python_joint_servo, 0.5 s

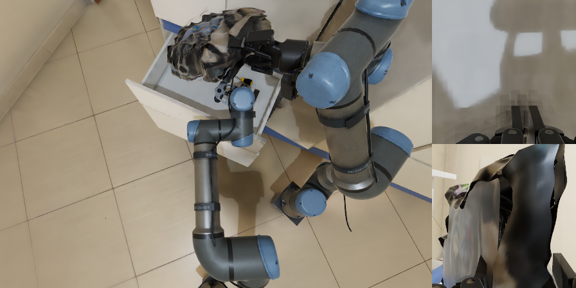R joints -88 -97 -34 -245 -113 78, 515 -314 791, 87 42 -25, 19 18 97, 52. L joints -133 -130 -48 -66 87 -66, 535 -399 369, 27 -34 -90, 31 -85 42, 8. Camera 293 -14 1269, 18 -19 -97, -71 -70 0
right.servo_j([-1.529, -1.689, -0.587, -4.281, -1.970, 1.365])
right.gripper.move(0.052)
left.servo_j([-2.318, -2.275, -0.839, -1.155, 1.511, -1.160])
left.gripper.move(0.008)

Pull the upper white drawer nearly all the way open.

right.gripper.move(0.014)
left.servo_j([-2.318, -2.270, -0.840, -1.153, 1.509, -1.160])
left.gripper.move(0.024)
